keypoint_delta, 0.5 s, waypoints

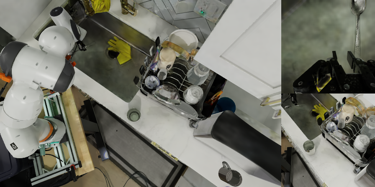R -382 1072 577, 8 100 -4, -36 7 93, 29. Camera 1171, 0 97 23, 100 0 0

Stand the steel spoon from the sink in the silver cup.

R478522542500501500488500505
